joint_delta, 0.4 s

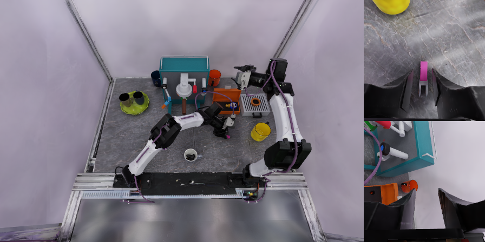R joints -6 86 91 -33 -57 -84, 422 -214 362, 54 80 -25, 54 -11 83, 45. L joints -53 142 109 -15 47 39, 264 -227 26, -32 -80 -50, -93 36 1, 34. Camera -171 29 951, 50 1 -87, 0 -100 -1

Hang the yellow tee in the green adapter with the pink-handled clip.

R500500500500500500501 L500503492510501500500
